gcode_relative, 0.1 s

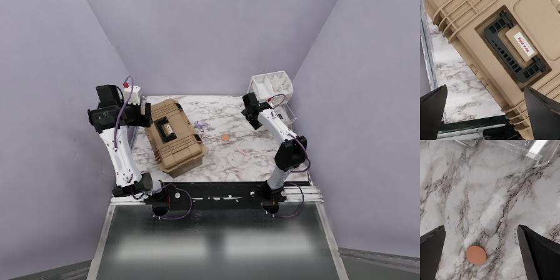R 409 -229 172, 50 -37 -78, -78 -58 -23, 81. L 269 339 371, 70 -12 -71, -17 -99 0, 86. Camera -173 42 953, 49 -2 -87, -2 -100 1

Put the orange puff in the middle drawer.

T1 G91 G1 X-0.7 Y9.6 Z-6.5 A-0.9 B0.2 C1.1 S76.7
T2 G91 G1 X0.0 Y0.0 Z0.0 A0.0 B0.0 C0.0 S87.0
